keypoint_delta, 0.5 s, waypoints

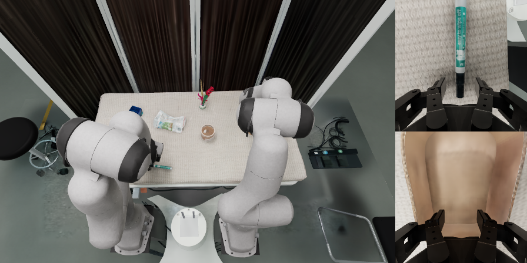R 363 1086 638, 1 98 -20, 100 -1 1, 49. L -245 1101 408, -1 99 -11, -13 -11 -98, 45. Camera 1130, 1 87 48, 100 -1 0

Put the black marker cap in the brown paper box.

R500500500500500500500500500 L501504499500500495502501504
